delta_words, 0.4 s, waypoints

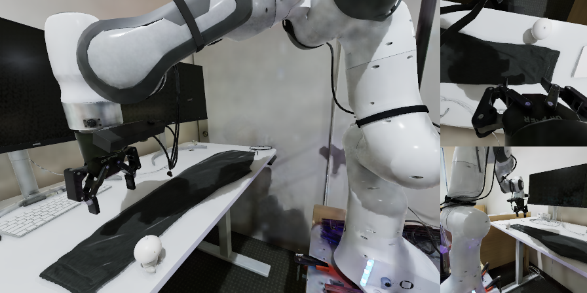R -244 200 359, -4 100 9, -35 7 -93, 88. Camera 300, -1 24 97, 100 4 0

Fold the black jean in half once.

R left 37 down 19 near 104 tipnear 5 tipright 2
